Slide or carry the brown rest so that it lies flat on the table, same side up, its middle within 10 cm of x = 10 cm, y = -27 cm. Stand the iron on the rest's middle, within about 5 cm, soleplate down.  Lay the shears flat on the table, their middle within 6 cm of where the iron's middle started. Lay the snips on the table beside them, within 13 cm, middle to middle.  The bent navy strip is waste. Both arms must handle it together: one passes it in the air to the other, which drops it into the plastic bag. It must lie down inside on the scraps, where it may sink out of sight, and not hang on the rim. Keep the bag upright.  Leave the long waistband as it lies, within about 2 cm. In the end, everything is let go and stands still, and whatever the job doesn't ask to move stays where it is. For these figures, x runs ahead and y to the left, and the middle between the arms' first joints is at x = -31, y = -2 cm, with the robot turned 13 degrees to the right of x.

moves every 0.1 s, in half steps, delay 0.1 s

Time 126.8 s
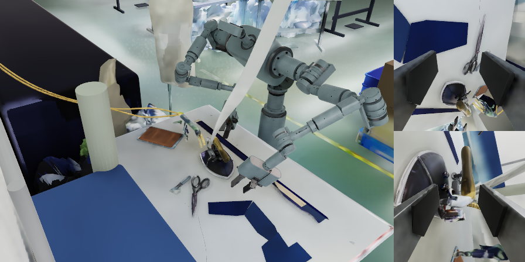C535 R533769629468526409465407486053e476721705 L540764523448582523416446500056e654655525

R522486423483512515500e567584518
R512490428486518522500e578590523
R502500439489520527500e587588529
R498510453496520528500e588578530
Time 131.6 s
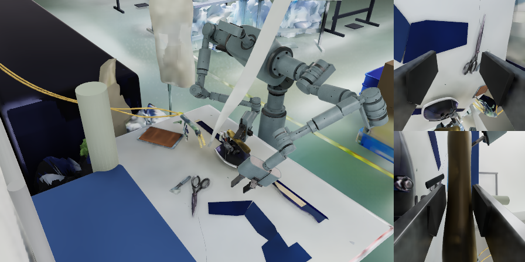C535 R547765609455504411500400496034e504753719 L540764523448582523416446500056e654655525

R501496503497496501490e488498499
R499486512489488502490e460488499
R495476526482478505490e425472498
R490474544479468510490e390452496
R480480563481458511490e366428500
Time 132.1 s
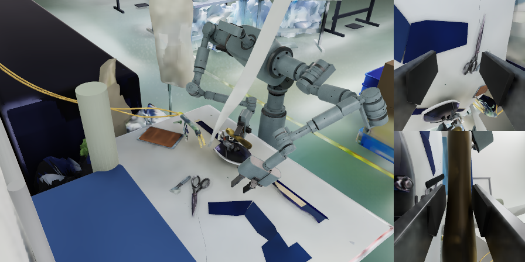C535 R547762613467494406501400506034e493749719 L540764523448582523416446500056e654655525

R465492585488452511490e348402505
R443504604496452509490e346378511
R420512620506454509490e354356521
R400516633517462507490e366340531
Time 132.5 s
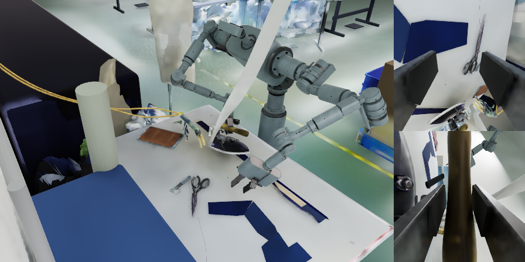C535 R539761633502487401502401513034e464727721 L540764523448582523416446500056e654655525

R385510637524470504490e388332538
R379498631528480502490e411332547
R384488620529490500490e433344549
R404482602527498496490e456370548
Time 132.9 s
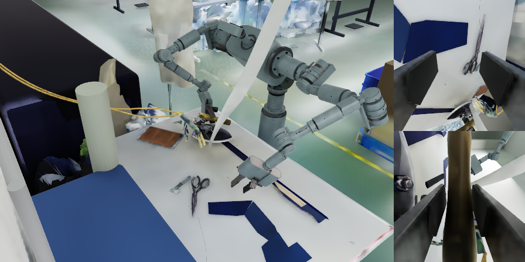C535 R517763661521506402501400494034e443695729 L540764523448582523416446500056e654655525

R427482577519500496490e473402540
R456486545511502498490e486442524
R480492516e496478509
R494498501
